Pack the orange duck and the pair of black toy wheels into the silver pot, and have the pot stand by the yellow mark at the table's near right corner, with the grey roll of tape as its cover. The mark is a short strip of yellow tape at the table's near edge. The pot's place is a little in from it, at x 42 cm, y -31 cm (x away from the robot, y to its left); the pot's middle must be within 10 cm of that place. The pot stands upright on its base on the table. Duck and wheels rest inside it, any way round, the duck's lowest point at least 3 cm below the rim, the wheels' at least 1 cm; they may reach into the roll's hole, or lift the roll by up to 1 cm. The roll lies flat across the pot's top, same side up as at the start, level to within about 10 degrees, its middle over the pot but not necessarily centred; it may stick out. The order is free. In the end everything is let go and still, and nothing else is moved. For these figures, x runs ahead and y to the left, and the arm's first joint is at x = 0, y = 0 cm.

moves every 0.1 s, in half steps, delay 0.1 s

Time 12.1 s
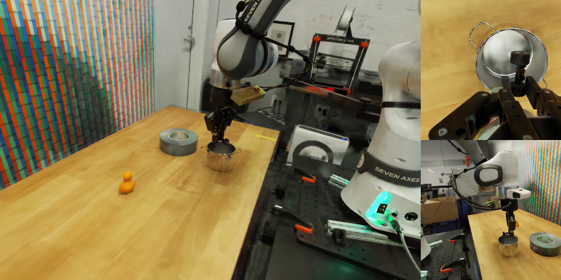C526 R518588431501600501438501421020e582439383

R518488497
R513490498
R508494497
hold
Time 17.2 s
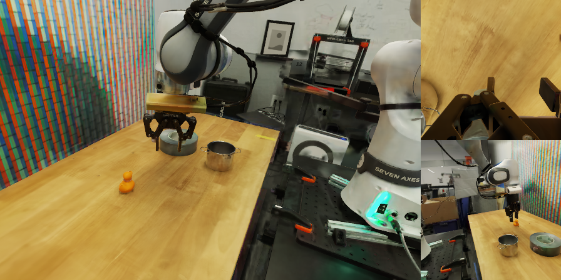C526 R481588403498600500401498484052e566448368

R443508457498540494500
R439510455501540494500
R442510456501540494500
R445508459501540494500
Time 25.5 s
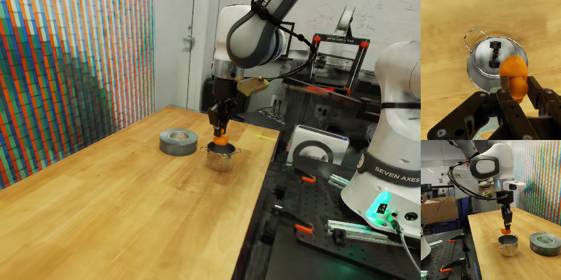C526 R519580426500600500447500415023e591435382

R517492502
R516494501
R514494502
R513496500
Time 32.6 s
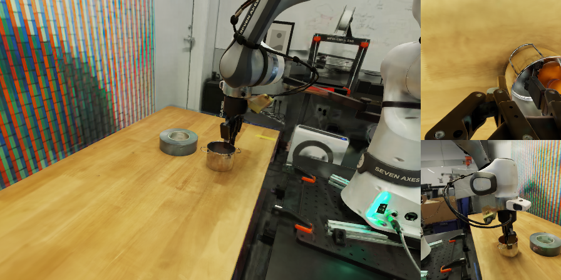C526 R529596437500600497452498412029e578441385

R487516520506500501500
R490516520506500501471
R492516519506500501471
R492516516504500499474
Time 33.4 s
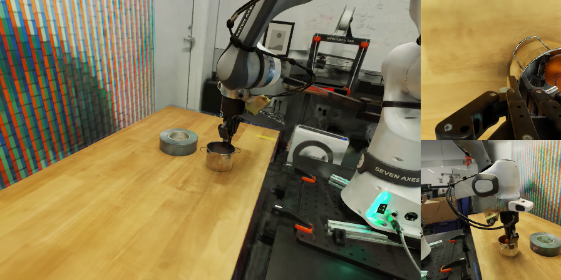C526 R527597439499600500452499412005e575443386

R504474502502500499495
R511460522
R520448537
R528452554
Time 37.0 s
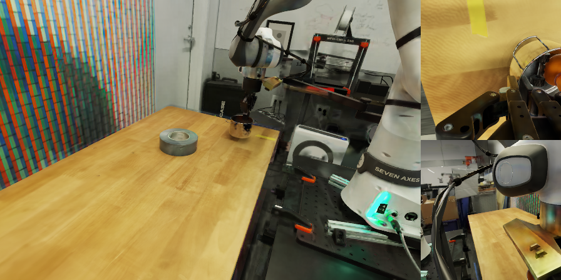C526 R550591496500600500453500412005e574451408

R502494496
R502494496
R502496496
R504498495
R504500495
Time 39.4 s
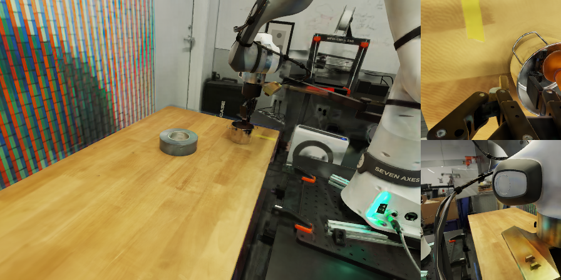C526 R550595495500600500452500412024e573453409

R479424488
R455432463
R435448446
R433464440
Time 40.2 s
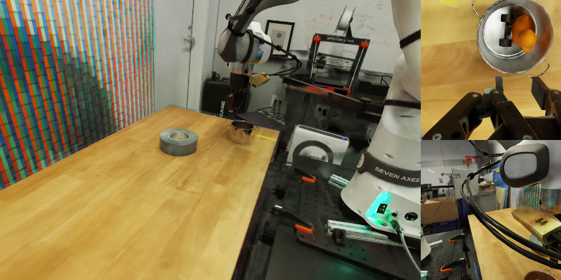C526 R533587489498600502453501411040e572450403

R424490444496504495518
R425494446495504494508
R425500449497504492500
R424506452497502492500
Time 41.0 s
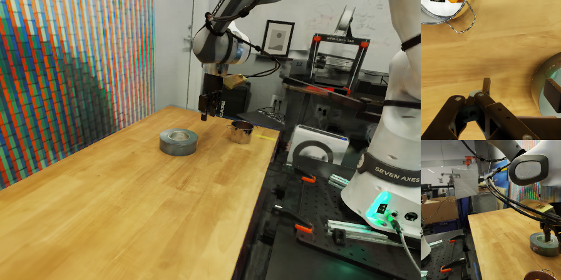C526 R508588474496600501454499411061e565453397

R450512470498504491500
R458510474498504491500
R466508478498504491500
R469504478497504492500
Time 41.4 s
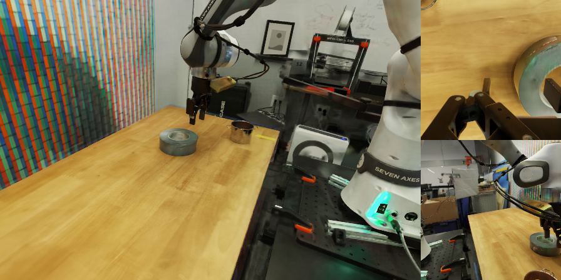C526 R498590470497600501454500411061e561456395

R472504479497502492500
R476502481497502492500
R482502483498504491500
R485500484500504493500
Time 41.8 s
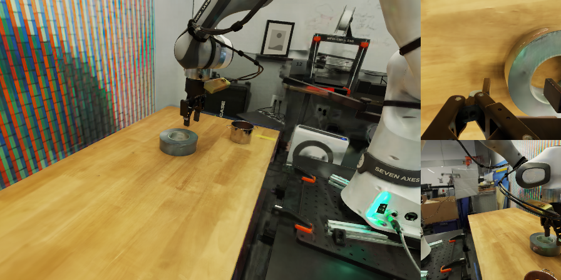C526 R494592468497600501454499411061e559458395

R485500484500504493500
R487500482500504493500
R488500484500504493500
R493498488498504491500
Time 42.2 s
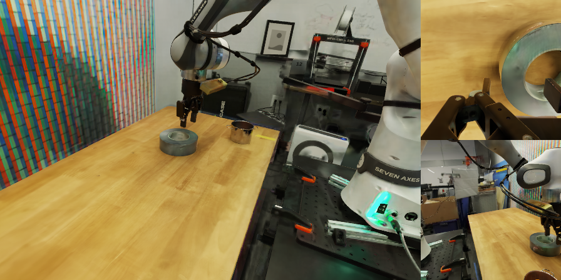C526 R491592466497600501454499411061e558459394

R498496491497504492500
R502496493497502492500
R505494494498502494500
R507494492498502494500
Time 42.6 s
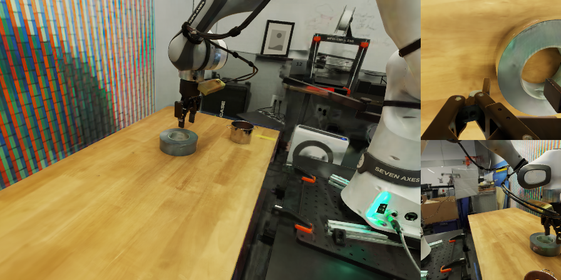C526 R490593466497600501454499411061e557460394

R507494492498504494500
R505494494500502493500
R506494498
R504496499
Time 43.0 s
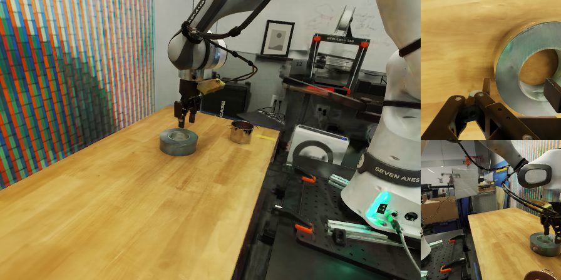C526 R490592465499600500453499412061e557460394

R503498500
hold
hold
hold
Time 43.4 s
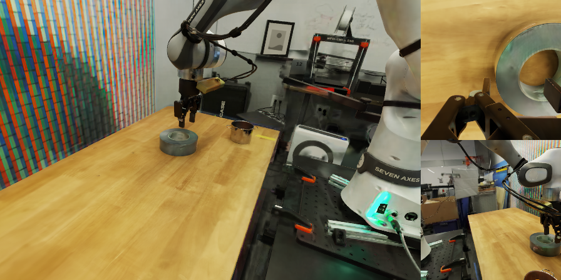C526 R490592465501600500453500412061e557460394

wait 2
R502516506
R504532512
R504548512
R500560513
R492566513
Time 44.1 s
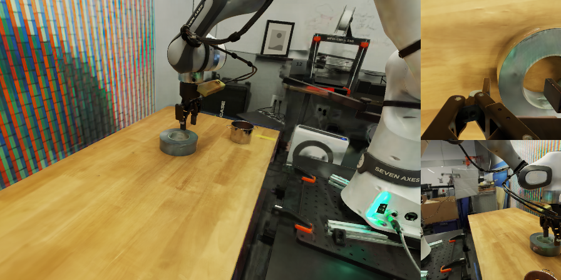C526 R492595465503600500453502412061e555462394

R486570511500500507500
R482556509500500510500
R482540509500500510500
R482520509500500510500
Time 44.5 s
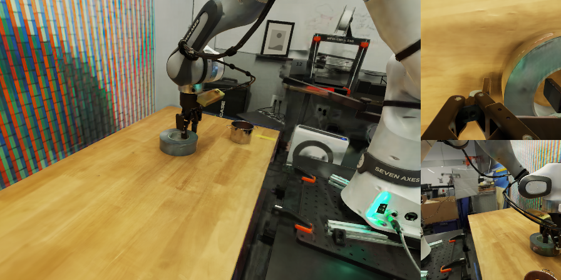C526 R493604465505600501452503412061e552466395

R480508507498498511500
R482502506498498511500
R484502505498498511500
R485502504497498510460
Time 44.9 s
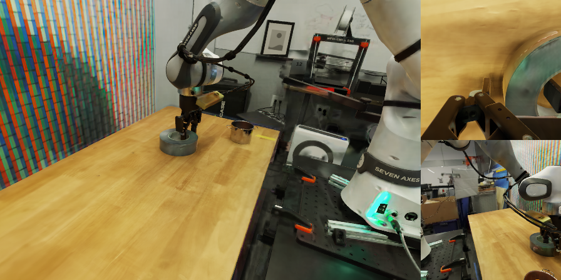C526 R492606466504600501452503412061e551468396

R488502504499498508460
R492502503499500506460
R496500501500500503460
R499500498500500500460
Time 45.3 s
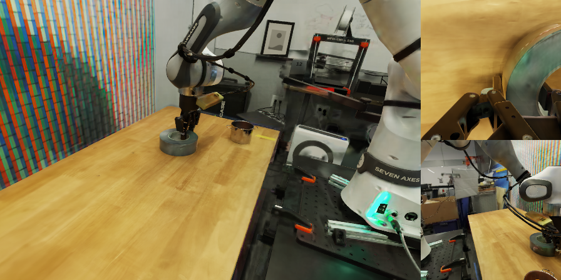C526 R491606467500600500452500412038e552468397

R500500497500500500464
R500486497500500500464
R500472497500500500464
R504440499
R508408501
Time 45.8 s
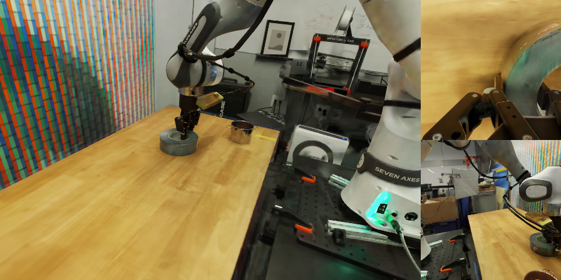C526 R491606467500600500452500412036e552467397

R530380510
R556366515
R585380517
R604400515496500495490
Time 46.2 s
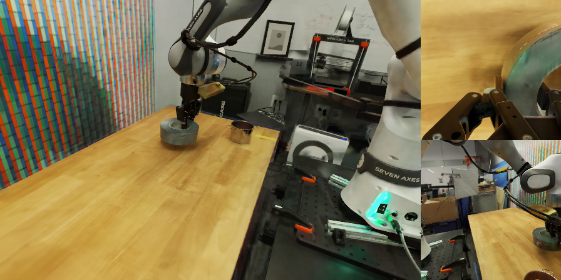C526 R491595471498600502452501412036e556462397

R608424512495498494490
R610444511495498494490
R611454512495498496490
R608460514495498496490
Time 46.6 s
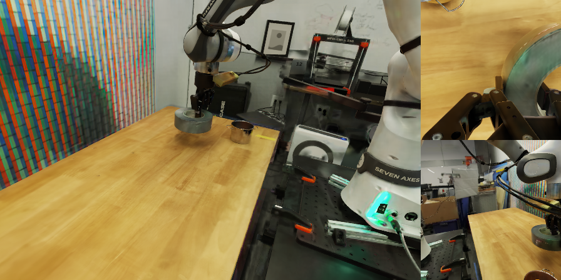C526 R504587477499600502452501412036e563455397

R609464519
R606466521
R601468522
R599470523
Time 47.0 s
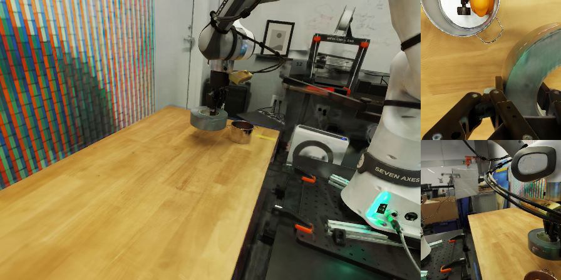C526 R518585482500600500452500412036e568452399

R598472524
R592472524
R570472513
R559472509
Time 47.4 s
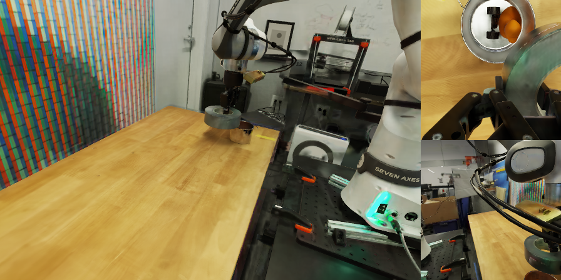C526 R531585488500600500452500412036e571450402

R551472505
R547474503
R545474504
R540474503
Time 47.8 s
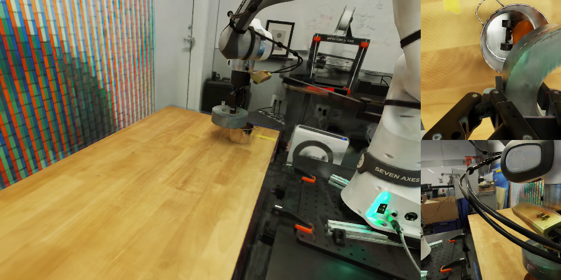C526 R537585490500600500452500412036e574449403

R536474501
R532474499
R529474499
R528474497
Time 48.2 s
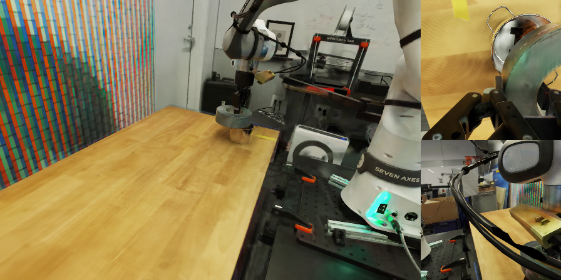C526 R541585492500600500452500412036e575449404

R528474497
R522474496
R517474492
R513474490
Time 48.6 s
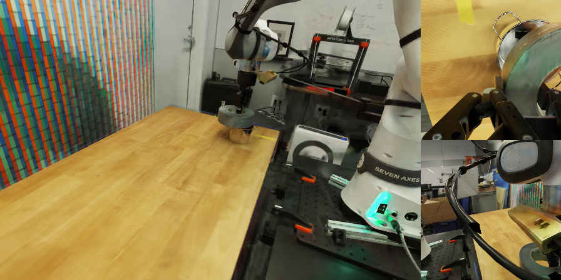C526 R543585493500600500452500412036e575449405

R510474490
R510474490
R510474490
R510476490
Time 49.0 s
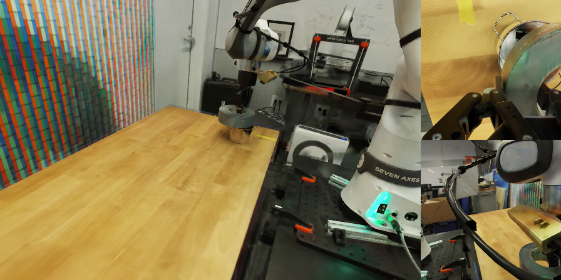C526 R544584493500600500453500412036e576448404

R508480491
R504488492
R501496494
R498502497
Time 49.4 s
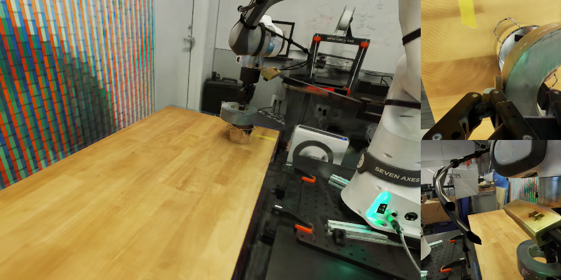C526 R545581492499600500453500412036e579446403

R497506500
R497506502
R498506504
R500506507
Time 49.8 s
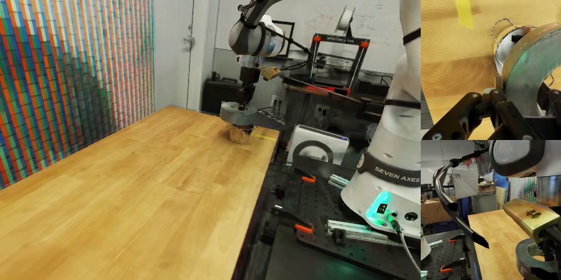C526 R545581491499600500453500412036e579445403

R502506506
R502506506
R499504506
R499504506
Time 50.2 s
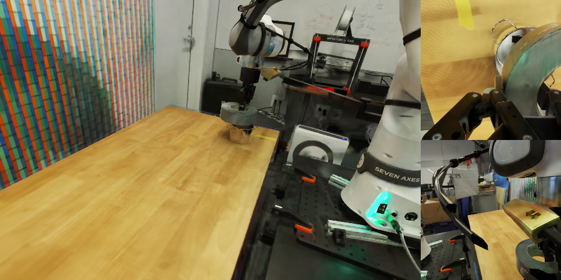C526 R545581491500600500453500412036e579446403

R496502505
R496500505
R496498505
hold
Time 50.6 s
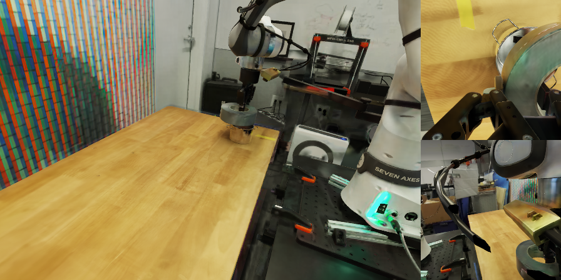C526 R545582492500600500453500412036e578446403

hold
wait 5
R513504510
R524508522
R531514532
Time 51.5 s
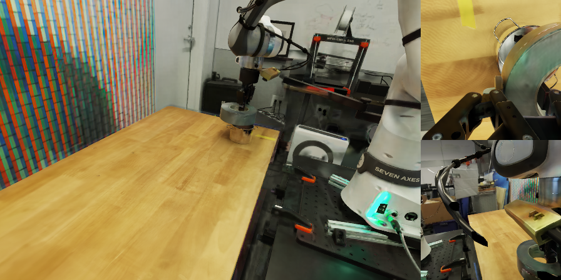C526 R545582492500600500452500412036e578446403

R536520538
R528530534
R519538528
R505540516
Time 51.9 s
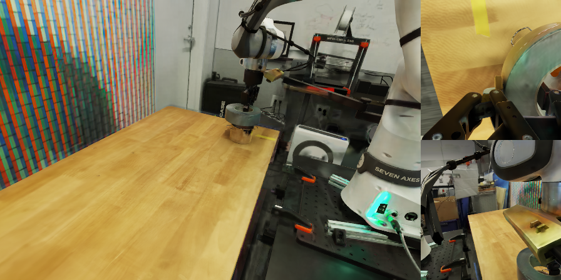C526 R551584497502600500451501413036e577448406

R496538511
R490528507502496506490
R489518508502496506490
R490510510503498508540
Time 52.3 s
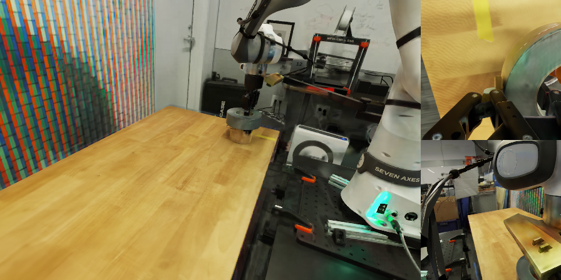C526 R552588497503600499451500413036e575450408

R493506510503498508540
R494506509503498508540
R496508505502496506539
R498490501502496503530
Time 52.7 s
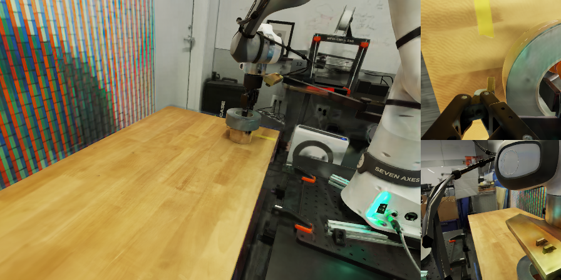C526 R551588498501600499451500413057e575451409

R500468500501498502521
R496442495501498502512
R496418491
R481402474
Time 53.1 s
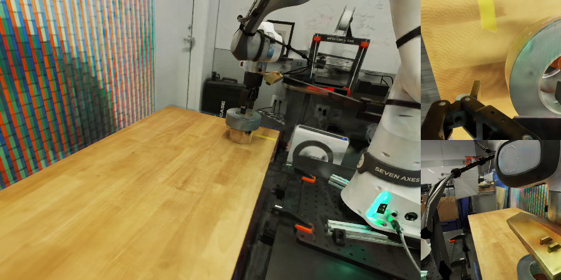C526 R550585500499600501452501412082e577449408

R466396458
R469422455
R483452460496504495500
R503480470496504495500
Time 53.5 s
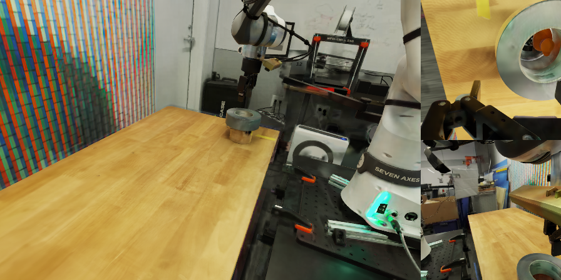C526 R544572498497600502454500411082e581444403

R516496478497504492500
R519502478497504492500
R517502480497504492500
R511500482496502495500
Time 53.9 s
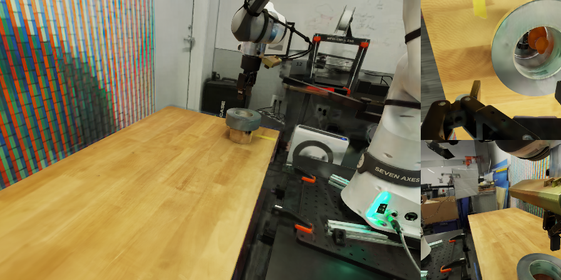C526 R545571497498600501453500412082e582443402

R505496486
R501494492
R499494496
R500496497
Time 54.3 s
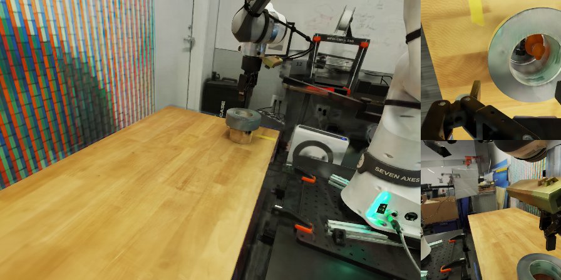C526 R546571495500600500453500412082e582443401

hold
hold
hold
hold
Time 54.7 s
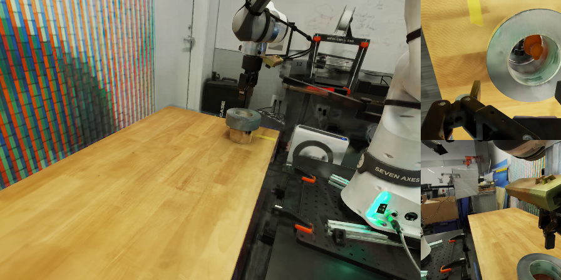C526 R546570495500600500453500412082e583443401

hold
hold
hold
hold
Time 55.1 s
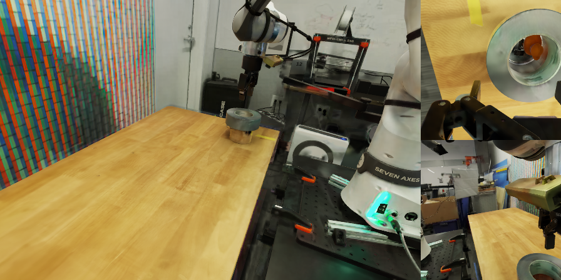C526 R546570495500600500452500412082e583443401

hold
hold
hold
hold
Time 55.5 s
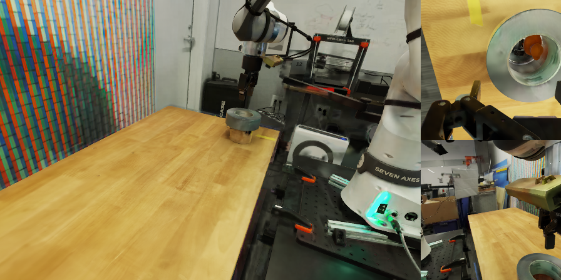C526 R546570495500600500452500412082e583443401

hold
hold
hold
hold
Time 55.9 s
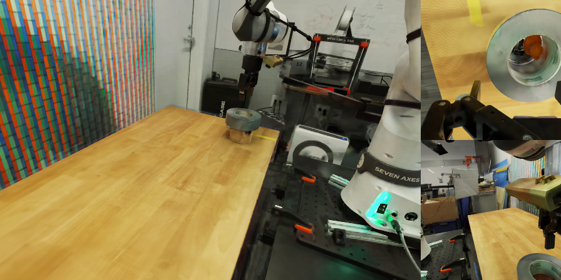C526 R546570495500600500452500412082e583443401

done
